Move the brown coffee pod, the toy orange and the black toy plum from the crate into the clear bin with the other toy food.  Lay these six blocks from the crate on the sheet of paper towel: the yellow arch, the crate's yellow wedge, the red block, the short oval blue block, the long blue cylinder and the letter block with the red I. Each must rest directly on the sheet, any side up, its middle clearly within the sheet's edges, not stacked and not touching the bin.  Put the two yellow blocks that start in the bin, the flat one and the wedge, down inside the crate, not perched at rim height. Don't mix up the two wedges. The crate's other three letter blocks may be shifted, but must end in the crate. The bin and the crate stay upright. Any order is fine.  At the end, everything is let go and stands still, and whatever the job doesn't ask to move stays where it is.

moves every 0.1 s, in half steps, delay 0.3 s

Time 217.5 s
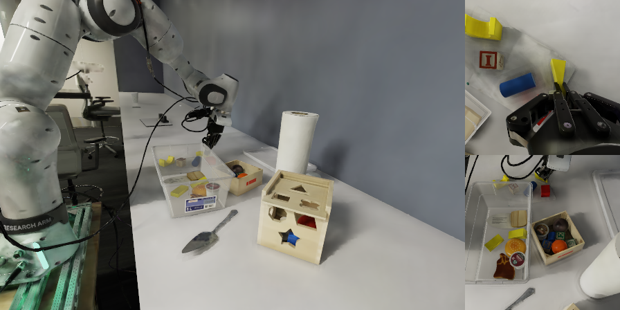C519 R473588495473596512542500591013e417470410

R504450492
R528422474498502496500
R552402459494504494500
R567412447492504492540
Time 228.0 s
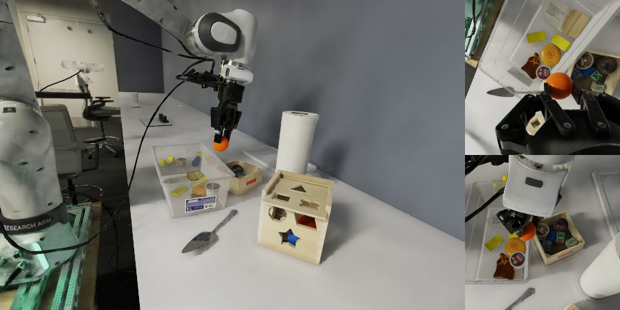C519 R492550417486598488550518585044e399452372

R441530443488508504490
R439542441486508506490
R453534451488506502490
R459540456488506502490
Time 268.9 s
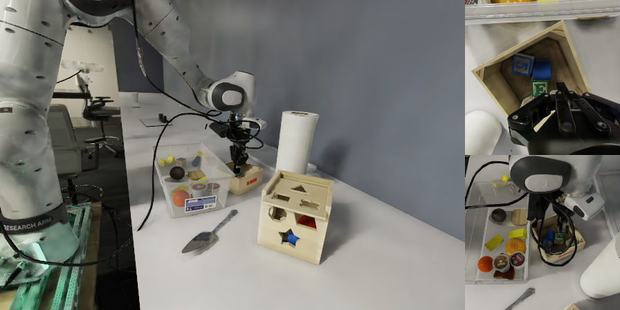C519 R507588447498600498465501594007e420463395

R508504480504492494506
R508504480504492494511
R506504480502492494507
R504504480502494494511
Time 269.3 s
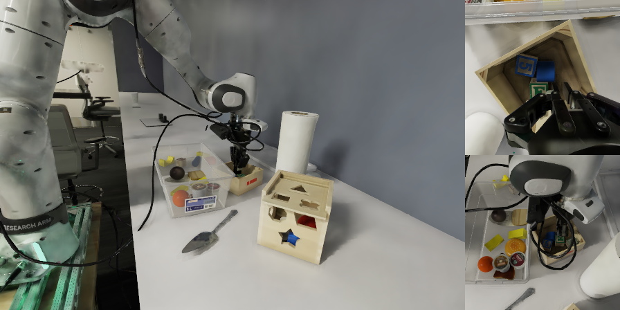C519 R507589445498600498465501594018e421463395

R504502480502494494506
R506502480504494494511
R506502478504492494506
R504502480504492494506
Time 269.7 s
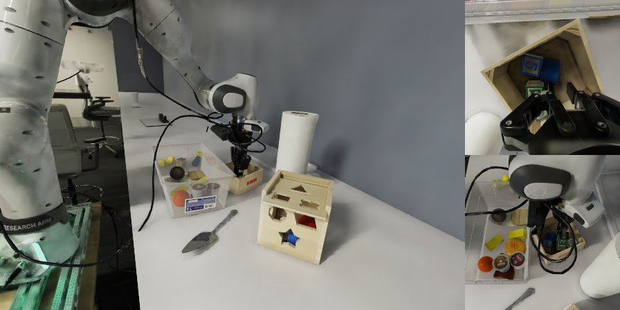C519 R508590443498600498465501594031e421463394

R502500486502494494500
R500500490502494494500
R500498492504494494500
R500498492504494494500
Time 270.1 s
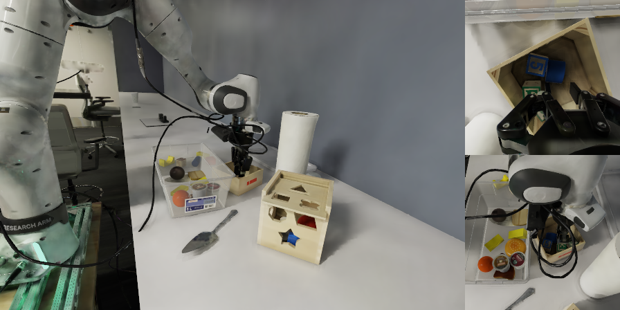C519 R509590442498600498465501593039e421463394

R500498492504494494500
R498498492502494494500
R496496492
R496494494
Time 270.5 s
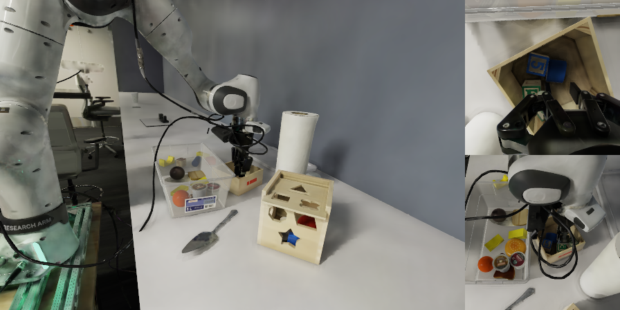C519 R509590441499600499464501593039e421463393

R498494496
hold
hold
hold
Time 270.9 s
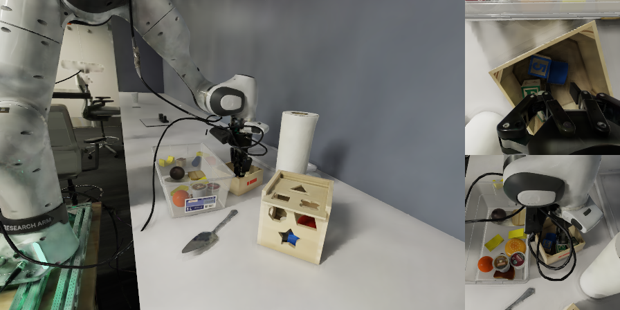C519 R509590441500600500462500593039e420462392

R502504502
R502504502
R502504502
R502504502
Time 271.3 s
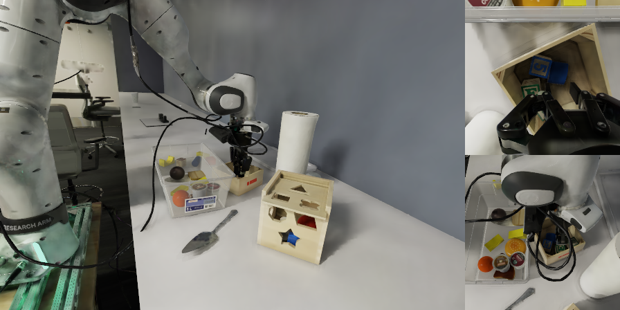C519 R509589440501600500462501592039e419462392

R502504502
R502504502
R502504502
R502504502
R502502502
R504502502
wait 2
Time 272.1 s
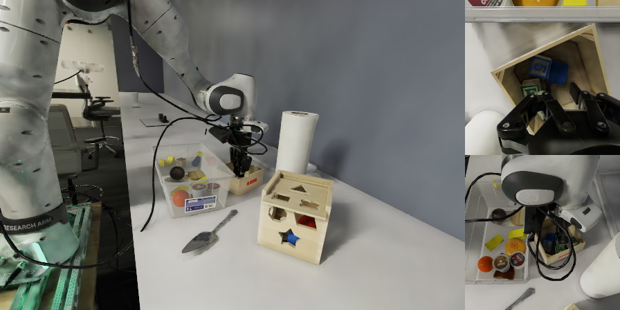C519 R509590440501600499461501592039e420462392

hold
hold
hold
hold
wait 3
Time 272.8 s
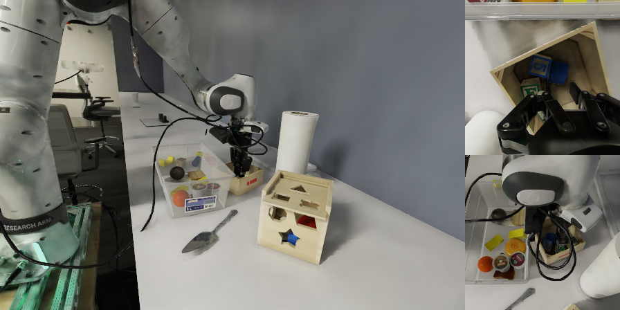C519 R509590441501600499462501592039e420462392

hold
R500500494500508502500
R504502488500514502500
R504502486500514502500
R502504488500516502500
R498504492500518502500
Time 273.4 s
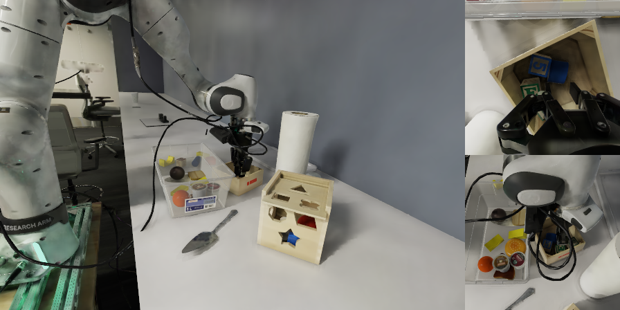C519 R509590440501600499463501593039e420462393

R492504494502514502500
R488504496502508502500
R484506496
R480506496
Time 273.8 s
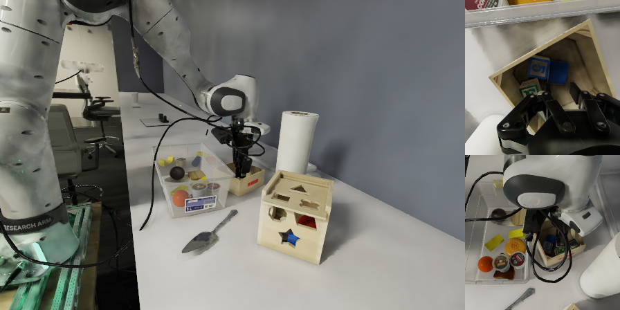C519 R510590439501600499471502596039e420463393

R480506496
R482504498
R484502498
R486500498
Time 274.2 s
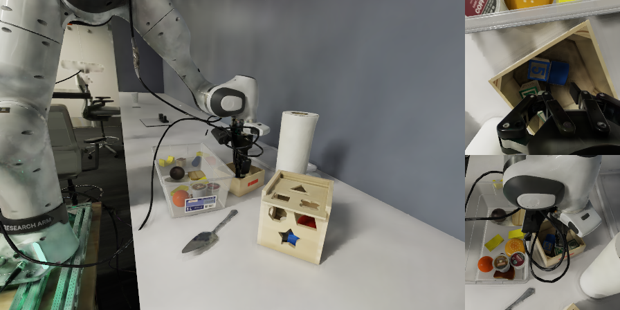C519 R510591438501600498473502596039e420463393

R486500498
R488498500
R490496500502502500460
R492492500502502500460
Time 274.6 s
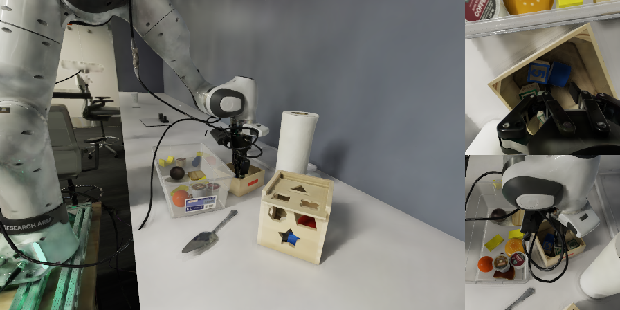C519 R509592438500600498473502596039e420463393

R494492500502500500465
R496494500502500500475
R500498500500500500485
R500502500500500500495
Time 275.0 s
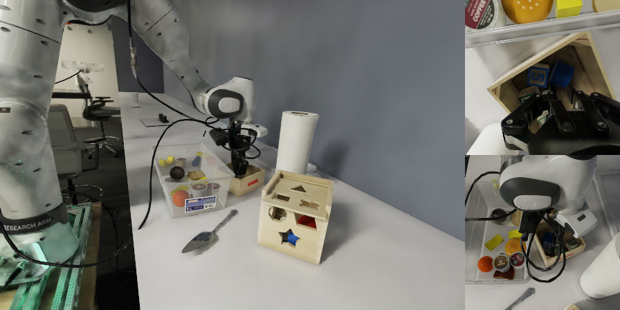C519 R508592438500600499474501596020e420462392

hold
hold
hold
hold
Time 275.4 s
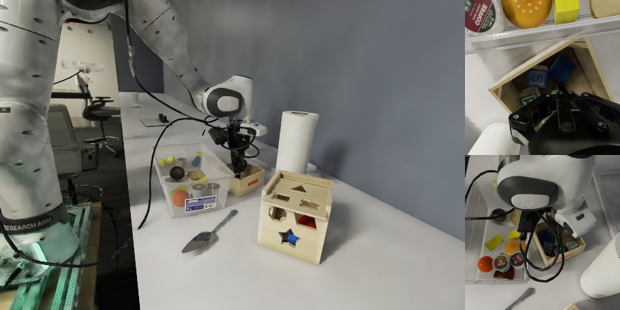C519 R507591438500600500474501597000e419462392

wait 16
R504476502
R506454502
R506440502494514508500
R498430500488528516500
R496424500484538520540
R494424502482542522540
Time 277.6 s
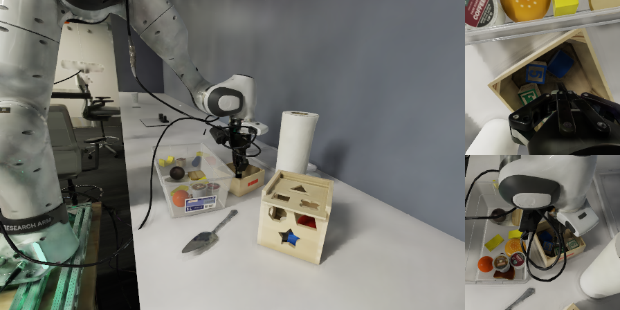C519 R509589439501600500474500597000e419462392

R494428502482544524537
R496436504482546524527
R496442506482548526518
R494444510480548526508
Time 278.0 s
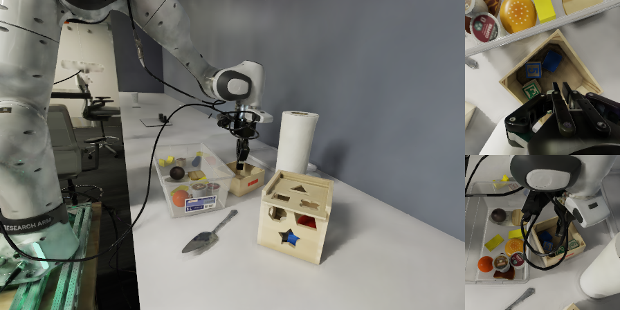C519 R509579440492600495491504600018e419462392

R484450510480548526500
R474454512480548526500
R468484506480548526500
R464508498480548526500
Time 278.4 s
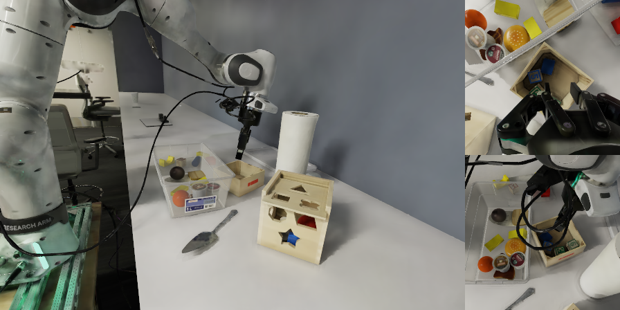C519 R507569441480597491514512598041e422464394

R468538490484534518500
R474550484490520512500
R476550482494512508500
R478542484496508506500
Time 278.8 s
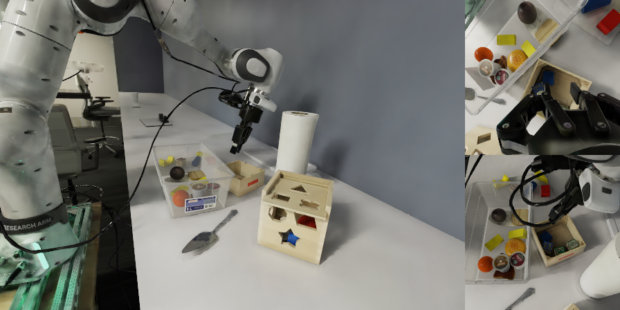C519 R503567443467594489534522592041e425467397

R482532486498506504500
R486524488
R488520490
R490518490
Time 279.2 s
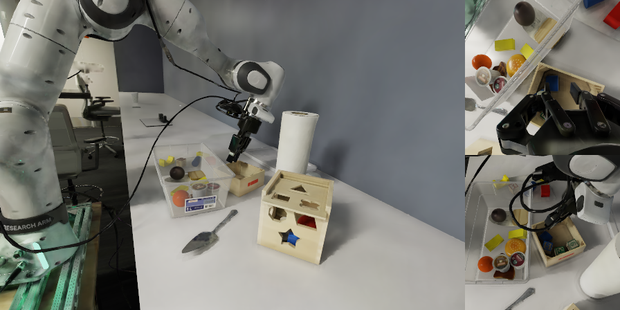C519 R501575441462592488537527589041e427469399

R490518488
R490520488
R490520488
R490514490
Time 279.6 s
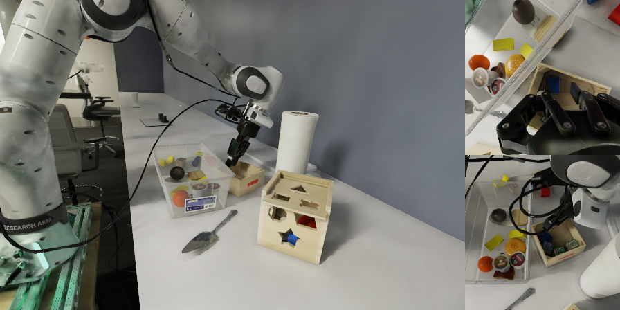C519 R500578440462592487537528589041e428470399

R492508492
R492504494
R494500494
R494500494
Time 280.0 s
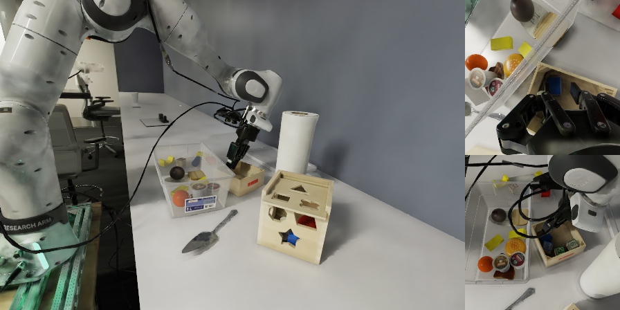C519 R500581439462592487538528588041e428470399

R494500494
R494500494
R494498494
R496496496
R496494498
R496494498
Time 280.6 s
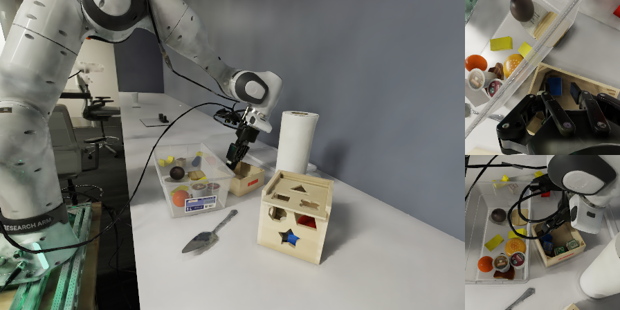C519 R499582439461591487538528588041e428470399

R496494500
R498496500
hold
hold
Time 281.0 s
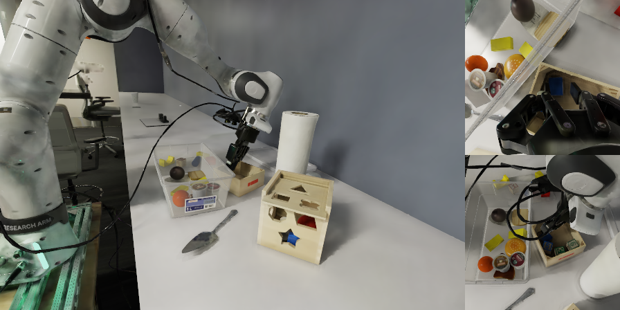C519 R499582438461591488539528588041e428470399

hold
hold
hold
hold
hold
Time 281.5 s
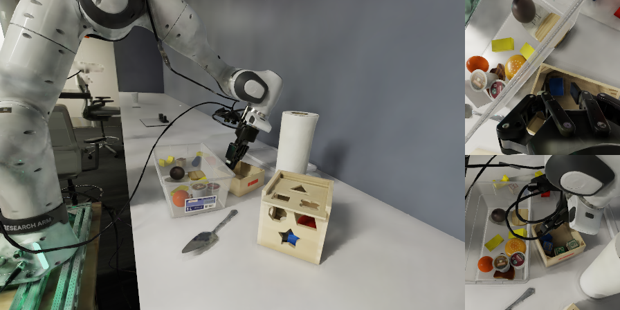C519 R499581438461591488539528588041e427469398

R502508500
R502514500500500498500
R502516500
R500518498
R500520498
R500518498
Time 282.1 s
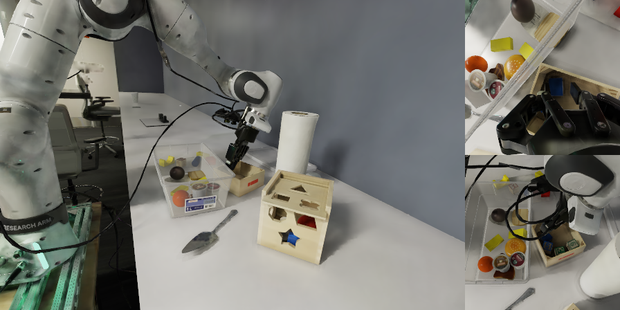C519 R499582439462592489539527588041e427469398

R500520496
R502522496
R502520496
R502522496
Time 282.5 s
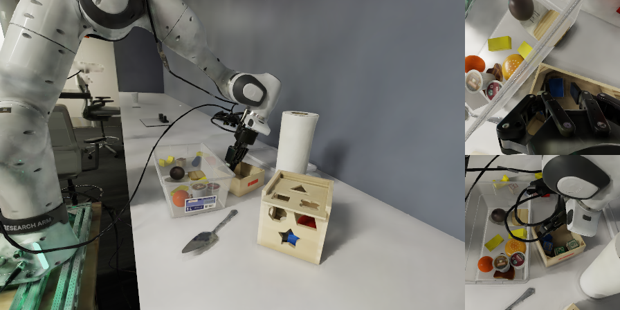C519 R498584438462592489539527588041e427469398

R502524496
R502522498
R502524498
R500524496
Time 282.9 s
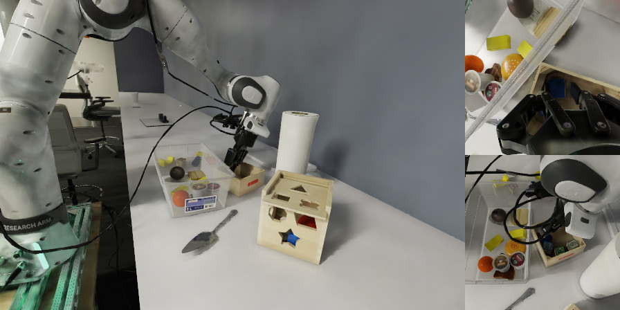C519 R498586437462592489540527588041e428469398

R500524496
R502518498
R502514500
R504510500
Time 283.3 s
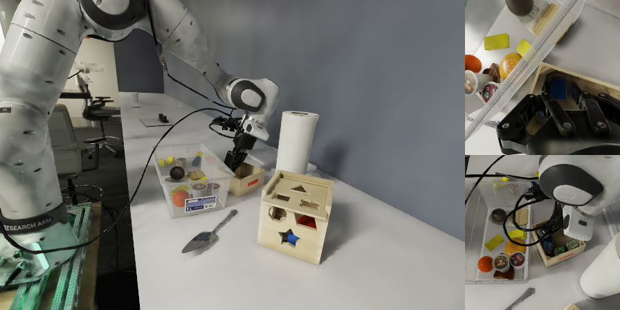C519 R498588437462592489540527588041e428470399

R504508500
R504508500
R504508500
R504508500
R504506502
R504502502
R504500502
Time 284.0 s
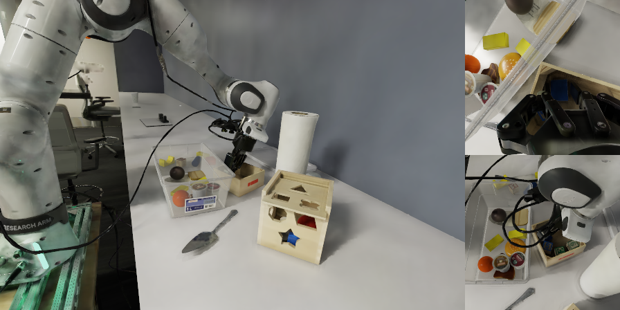C519 R497589436462592488540527588041e428470399

R504498502
R504496502
R504498500
hold
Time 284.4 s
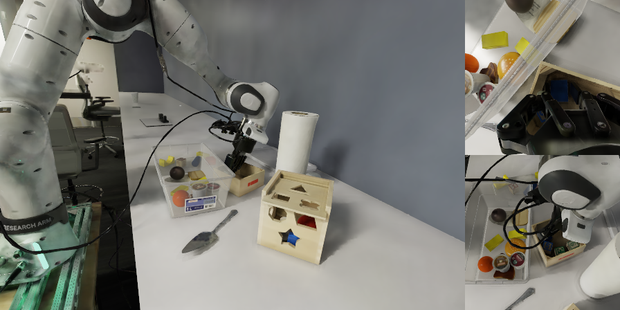C519 R497590436462592488539527588041e428470399

hold
hold
hold
hold
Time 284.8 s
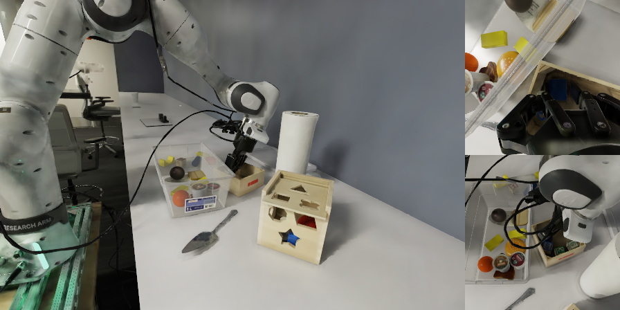C519 R498590437462592489539527588041e429470399

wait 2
R498498500498500500460
R498498500498500500460
R498498500498500500463
R498498498498500500468
R498498498498500500468
R498498498498500500468
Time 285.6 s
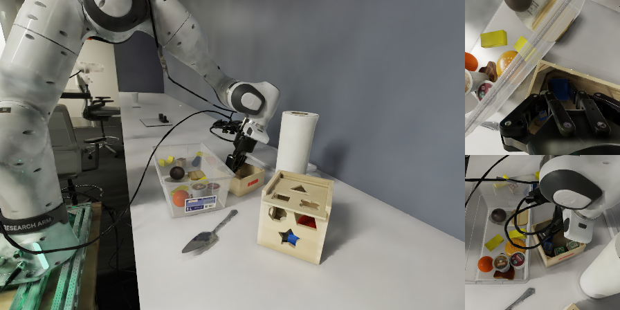C519 R498590437462592489539527588031e429470399

hold
hold
hold
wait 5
R498482502
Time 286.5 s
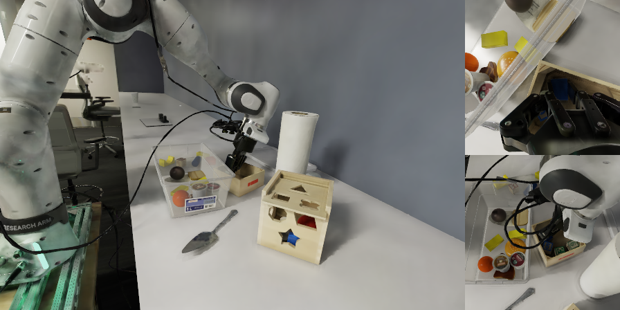C519 R498590437462592488539527588031e429470399

R496464506
R496428520
R498398530
R499368546500500498490
R501354556502498498490
R497350566502486496490
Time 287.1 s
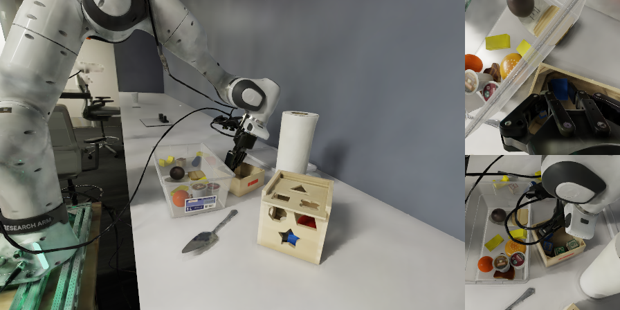C519 R498585438462592487538528588031e428470399

R495354574504474496490
R487364582504464496490
R481372588504460496490
R473384594506456496490
